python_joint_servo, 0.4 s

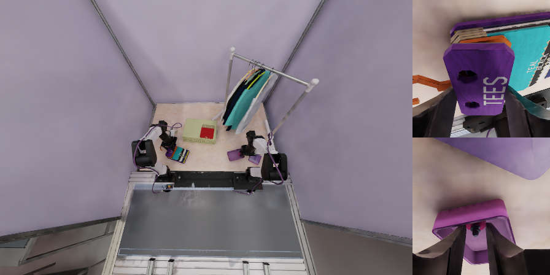R joints 0 75 37 -52 0 94, 186 -271 28, -1 0 -100, -100 7 1, 24. L joints 4 91 58 -61 10 22, 215 306 60, -5 -18 -98, -29 -94 19, 54. Camera -164 -15 962, 47 3 -88, 1 -100 -3
right.servo_j([-0.002, 1.307, 0.648, -0.913, 0.006, 1.638])
right.gripper.move(0.024)
left.servo_j([0.073, 1.584, 1.007, -1.057, 0.176, 0.383])
left.gripper.move(0.054)

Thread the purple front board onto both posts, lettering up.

left.servo_j([-0.049, 1.531, 0.934, -0.976, 0.021, 0.255])
left.gripper.move(0.040)
